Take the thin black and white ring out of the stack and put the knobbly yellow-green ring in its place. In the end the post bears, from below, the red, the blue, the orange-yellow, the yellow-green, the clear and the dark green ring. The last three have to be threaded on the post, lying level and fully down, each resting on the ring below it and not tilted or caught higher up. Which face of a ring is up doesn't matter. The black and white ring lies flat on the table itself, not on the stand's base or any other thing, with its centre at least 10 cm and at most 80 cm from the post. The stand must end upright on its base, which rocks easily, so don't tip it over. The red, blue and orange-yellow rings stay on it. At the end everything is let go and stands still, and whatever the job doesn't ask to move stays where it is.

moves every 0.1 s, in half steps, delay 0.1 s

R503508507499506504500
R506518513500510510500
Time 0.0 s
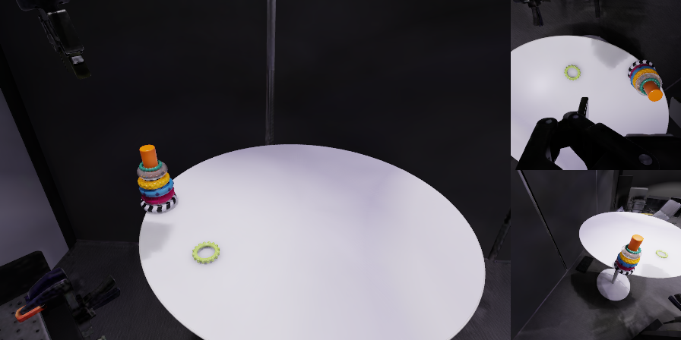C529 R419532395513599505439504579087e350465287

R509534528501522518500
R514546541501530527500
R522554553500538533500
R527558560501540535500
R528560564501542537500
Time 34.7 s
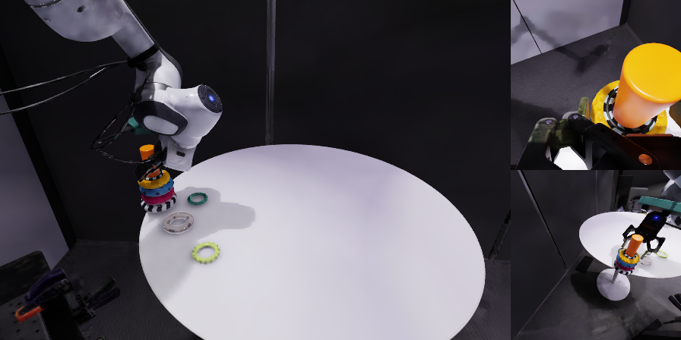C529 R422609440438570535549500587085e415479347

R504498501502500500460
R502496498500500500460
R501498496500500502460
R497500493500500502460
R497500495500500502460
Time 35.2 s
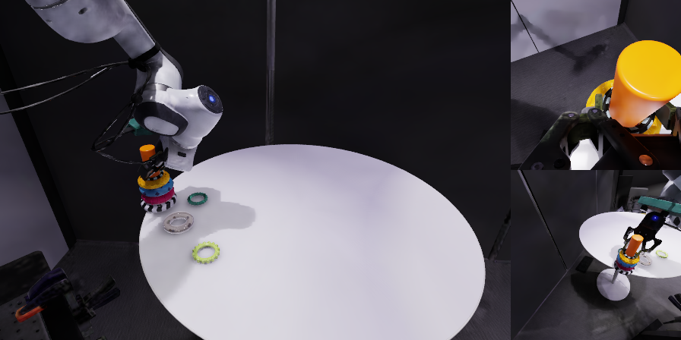C529 R422609441439570536550499587058e415479347

R497500495500500502460
R497500495
R497498495
R497498495
R497498495
R497498495
R497498495
R496498497
hold
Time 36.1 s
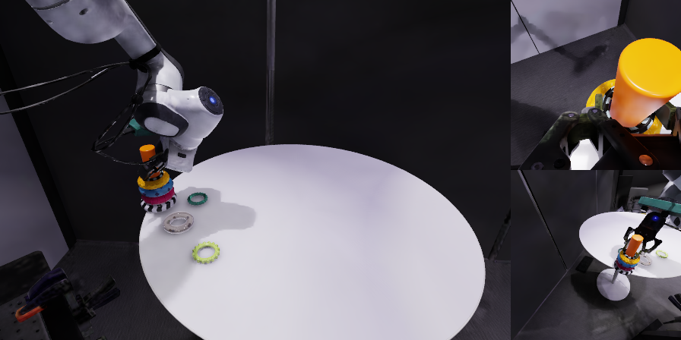C529 R422610440438570536550500587058e415479346

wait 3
R500478498
R501456496
R501426494
R503400493
R503386493
R502380490494502497490
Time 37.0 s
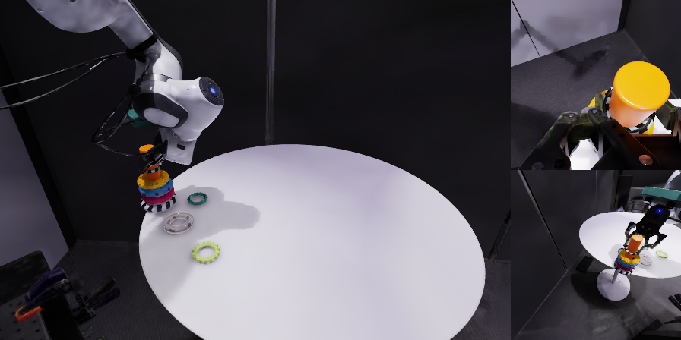C529 R422601441437568537549498587058e413476344

R502382488493502497490
R504386489493502495490
R527416507493502497490
R552444524493502497490
R563470534493502497490
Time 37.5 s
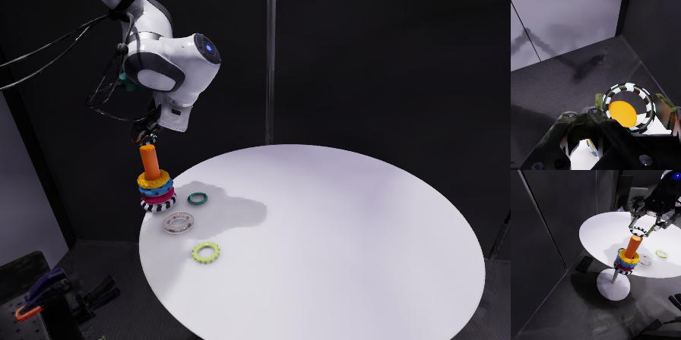C529 R423581442438569537549497587058e406469337

R576494549494502499490
R582510562494502501490
R587522569494500501490
R585542569494500501490
R581560568494500501490
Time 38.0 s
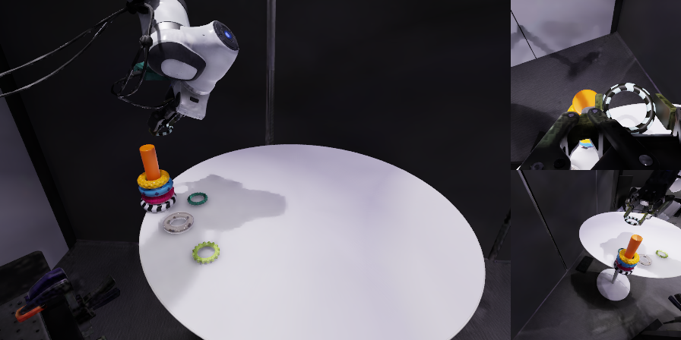C529 R434579449439570537549497587058e411473341

R574570563494500501490
R566582557492500500490
R559590552492500500490
R554594549492502500490
R552598549492502499490
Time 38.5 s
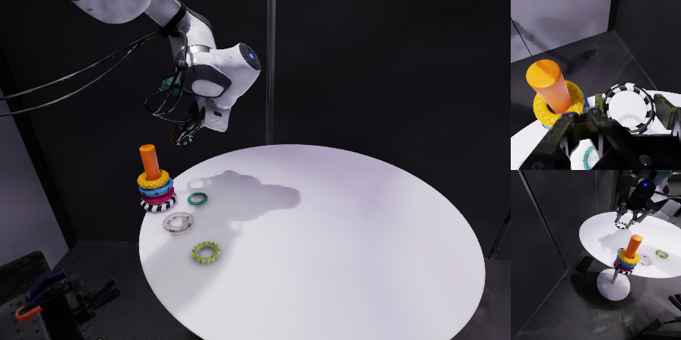C529 R444591457438569537549498587058e421485349

R552598549494500497490
R552598549494500497490
R552600549495500495490
R554604547495500495490
R552604547495500495490
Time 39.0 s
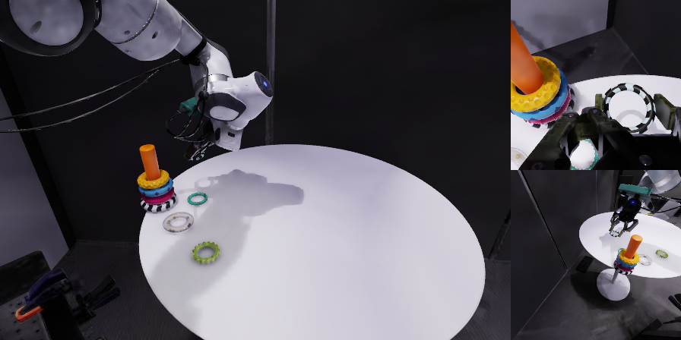C529 R450606463437568537550499587058e429500356

R549606544495500495490
R543600539495500495490
R537590531495498495490
R532576526493498495490
R525564521493498495490
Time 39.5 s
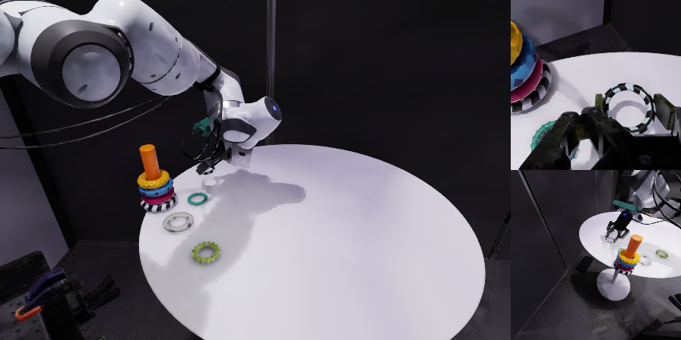C529 R456622468437568538550499586058e433515361

R519554516493498495490
R514546511493498495490
R511542508493498495490
R509538506493500495490
R509536504493500495490
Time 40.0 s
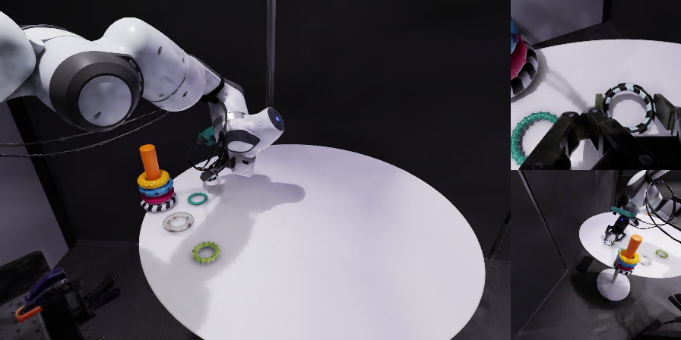C529 R457629470437568538550498587058e434524363

R510536502493498495490
R509536504493498495490
R509532504493498495490
R508528501493498495490
R508522501493498495490
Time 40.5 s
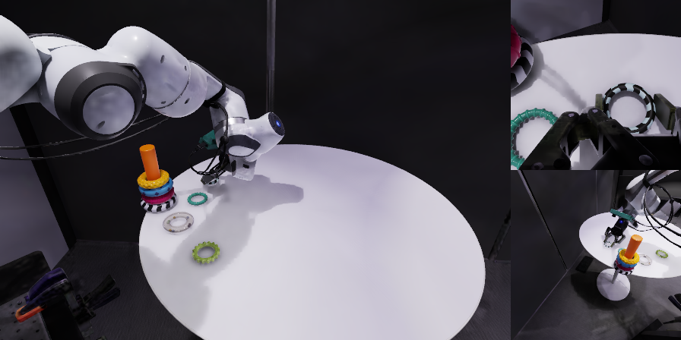C529 R458632470437567538550498586058e434527364

R508520500493498495490
R506518499493498495490
R506518499493498495490
R504516501493500495490
R502510502494500497490
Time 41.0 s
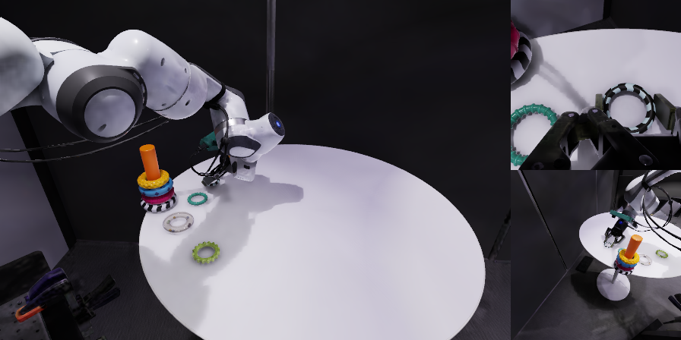C529 R458633470437569537549499587058e434528364

R502506502
hold
hold
hold
hold
